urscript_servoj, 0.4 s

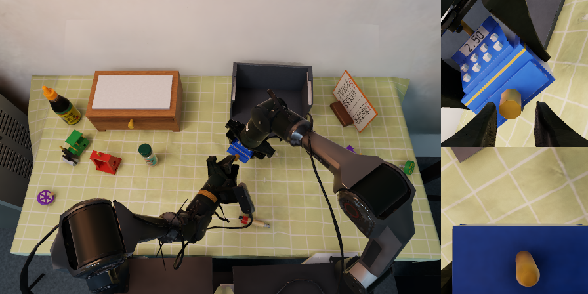R joints 33 110 -82 7 55 65, 323 -31 104, 6 21 -98, -53 -82 -21, 64. L joints -68 101 -31 -47 -49 72, 269 0 116, 82 -42 -39, -54 -33 -78, 23. Camera -13 19 861, 40 2 -91, 2 -100 -1
servoj([0.5838, 1.9234, -1.4234, 0.1185, 0.9563, 1.1278]) # right
rq_move(91) # right
servoj([-1.1917, 1.7695, -0.5433, -0.8171, -0.8623, 1.2652]) # left
rq_move(196) # left

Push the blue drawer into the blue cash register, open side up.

rq_move(195) # right
servoj([-1.2213, 1.7304, -0.5153, -0.8589, -0.8666, 1.2916]) # left
